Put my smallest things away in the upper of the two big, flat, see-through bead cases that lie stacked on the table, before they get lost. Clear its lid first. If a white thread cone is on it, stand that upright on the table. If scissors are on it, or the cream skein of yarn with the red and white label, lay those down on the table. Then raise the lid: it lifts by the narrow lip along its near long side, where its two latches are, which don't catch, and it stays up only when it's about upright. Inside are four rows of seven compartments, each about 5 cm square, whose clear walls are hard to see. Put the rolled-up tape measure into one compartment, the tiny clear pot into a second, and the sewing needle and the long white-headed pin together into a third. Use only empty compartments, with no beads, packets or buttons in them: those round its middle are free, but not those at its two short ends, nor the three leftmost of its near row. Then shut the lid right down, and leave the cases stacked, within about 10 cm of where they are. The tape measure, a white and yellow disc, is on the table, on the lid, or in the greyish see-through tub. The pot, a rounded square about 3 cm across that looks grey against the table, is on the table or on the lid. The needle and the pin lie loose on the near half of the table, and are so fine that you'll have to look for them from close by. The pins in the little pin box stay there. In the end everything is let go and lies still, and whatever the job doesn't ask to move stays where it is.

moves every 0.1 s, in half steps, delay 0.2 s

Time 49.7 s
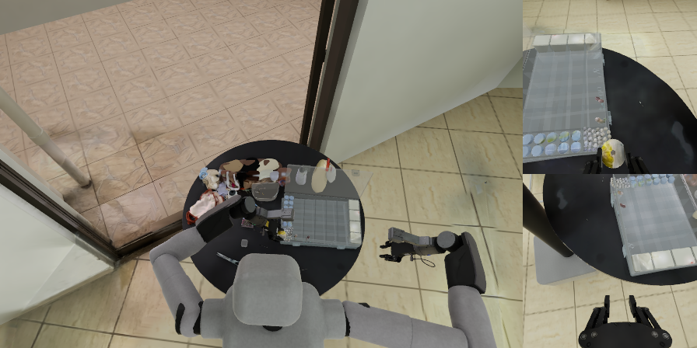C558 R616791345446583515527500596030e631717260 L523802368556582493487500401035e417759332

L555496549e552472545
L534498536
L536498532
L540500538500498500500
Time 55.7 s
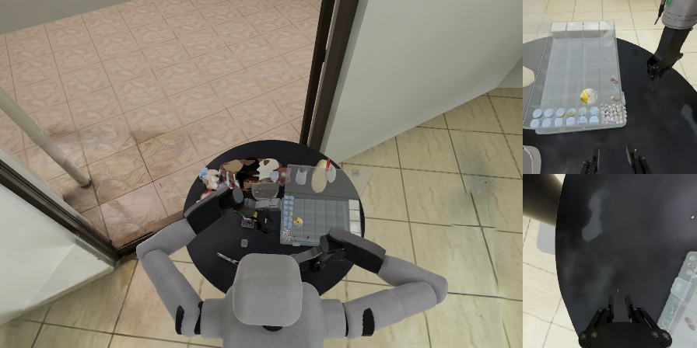C558 R547818338481598496476499597019e628743300 L507804377556583495490501401045e405749328

L429520476
L459512482
Re500484506 L459516484498502500500
Re500484508 L447520479
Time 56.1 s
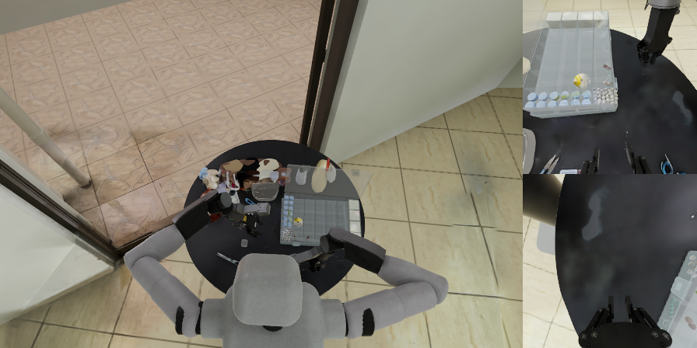C558 R547819338481598496476500597019e628742300 L496806373556583495489501401045e398747321

R502498504 L435526479
L459520484
L469522486
L471524485e485488483
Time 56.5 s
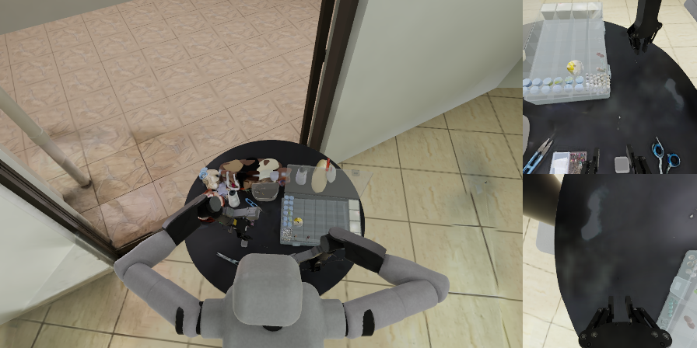C558 R547819338481598496476500597019e628741301 L486809370556583494488501401045e393746314

L471524487e487488485
L478518491
Re500486506 L482514495
Re500486506 L486516493
